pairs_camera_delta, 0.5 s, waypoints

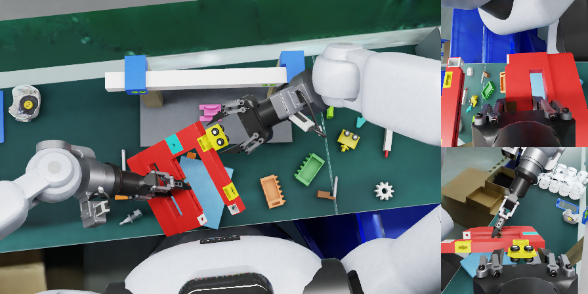R -7 -18 1003, -70 32 64, -45 -89 -5, 59. L -86 94 1105, 70 16 69, -70 33 63, 44. Camera 1273, 0 -17 -99

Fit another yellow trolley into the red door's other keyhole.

R: position x=+34 y=-1 z=-19 rotation rx=+0.0 ry=+0.1 rz=+0.0 grip=+1 | L: position x=+13 y=-7 z=+9 rotation rx=-6.9 ry=-9.1 rz=-5.2 grip=-44
